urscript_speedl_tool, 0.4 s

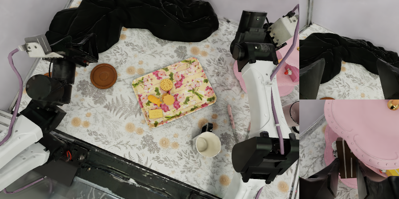R 391 605 309, 82 45 35, 39 -1 -92, 27. L -205 507 293, 11 -10 99, 91 -39 -14, 86. Camera 765, 0 98 21, 100 0 0

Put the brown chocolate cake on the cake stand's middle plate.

speedl(in_tool([0.003, 0.001, -0.002, -0.01, -0.01, 0.00]), a=5) # right
rq_move(86) # right
speedl(in_tool([0.000, 0.000, 0.000, 0.00, 0.00, 0.00]), a=5) # left
rq_move(0) # left
